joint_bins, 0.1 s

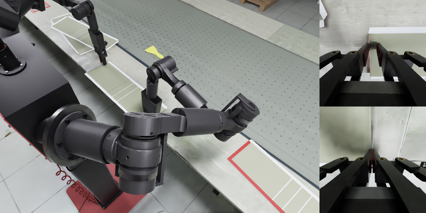R joints -39 59 43 -115 66 97 89, 292 -148 18, 0 10 -100, -1 -100 -10, 1. L joints 33 28 -26 -114 -80 77 -71, 379 392 28, -1 0 -100, -2 -100 0, 20. Camera -74 -587 893, 42 43 -80, 71 -70 0

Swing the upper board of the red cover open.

128 128 128 128 128 128 128 0 131 130 124 129 129 130 128 65
